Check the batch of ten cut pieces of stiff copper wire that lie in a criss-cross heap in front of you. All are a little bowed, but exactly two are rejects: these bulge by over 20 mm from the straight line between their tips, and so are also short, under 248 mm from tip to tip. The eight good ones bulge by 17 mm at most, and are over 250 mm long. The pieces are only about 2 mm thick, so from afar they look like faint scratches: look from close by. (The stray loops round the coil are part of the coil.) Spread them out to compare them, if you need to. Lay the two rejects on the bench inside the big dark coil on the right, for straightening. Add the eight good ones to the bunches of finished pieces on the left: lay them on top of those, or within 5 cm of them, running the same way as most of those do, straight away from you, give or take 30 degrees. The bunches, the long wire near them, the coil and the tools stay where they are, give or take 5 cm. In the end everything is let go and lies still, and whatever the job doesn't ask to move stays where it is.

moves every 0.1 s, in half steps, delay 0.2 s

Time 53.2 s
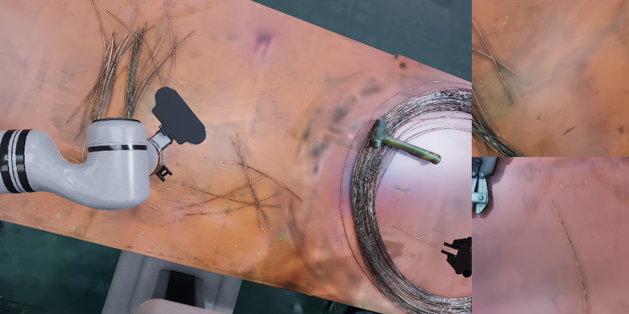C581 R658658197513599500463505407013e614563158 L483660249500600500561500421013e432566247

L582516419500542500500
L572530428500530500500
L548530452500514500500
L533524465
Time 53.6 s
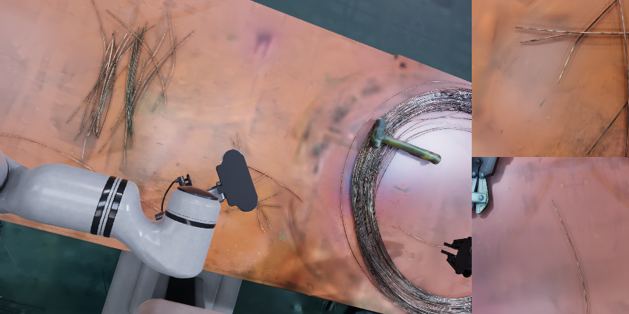C581 R658658197513599500463505407013e614563158 L501663232500600500532500405013e451570247

L513514488e513520488
L506504494e502512493
hold
hold
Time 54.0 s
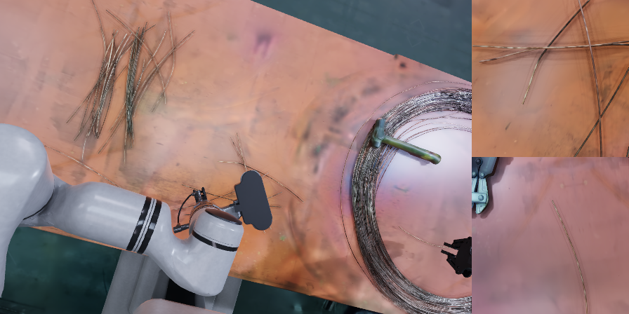C581 R658658197513599500463505407013e614563158 L506666226501600500528500404013e458574244

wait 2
L498514501
L498528499
L499532496
L503528497
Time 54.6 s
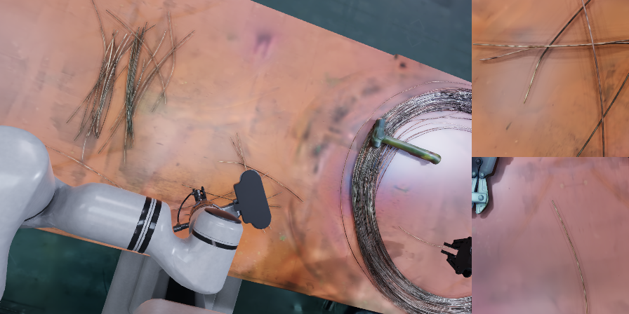C581 R658658197513599500463505407013e614563158 L506668226500600500528500404013e458575243

L501522498
L501518498
L501516498
L502512499
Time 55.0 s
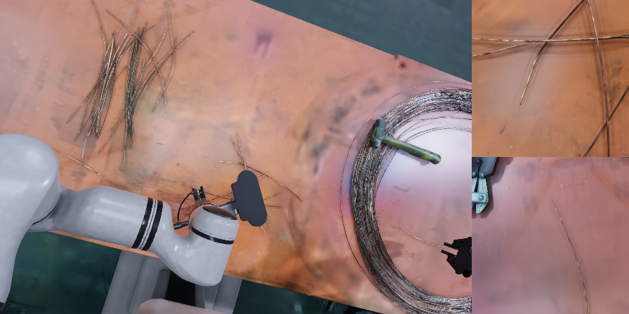C581 R658658197513599500463505407013e614563158 L506674226500600500528500404013e457578242

L501508498
L500506500
L500508500
L500510500e509496502
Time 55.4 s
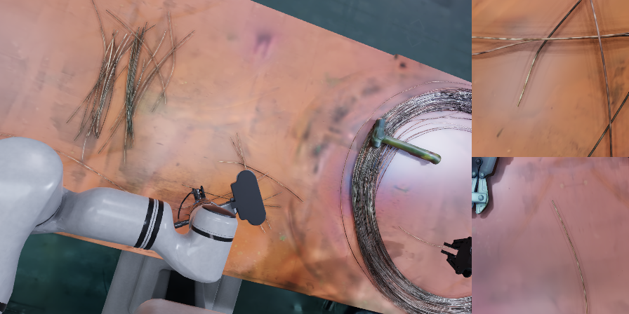C581 R658658197513599500463505407013e614563158 L506676226500600500528500404013e458579241

L501508498e509494502
L502506499
L501506498500502500489
L500504500500500500489
